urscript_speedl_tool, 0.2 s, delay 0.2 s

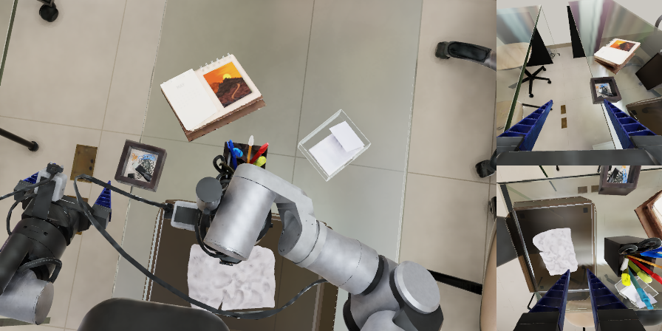R -11 1230 121, -12 99 -1, 18 3 98, 34. L -290 1254 223, 24 58 78, 95 2 -30, 103. Camera 1359, 1 98 19, 100 -1 0

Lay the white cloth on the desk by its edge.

speedl(in_tool([0.021, -0.021, 0.077, 0.01, -0.14, -0.22]), a=5) # right
rq_move(171) # right
speedl(in_tool([0.000, 0.000, 0.000, 0.00, 0.00, 0.00]), a=5) # left
rq_move(0) # left
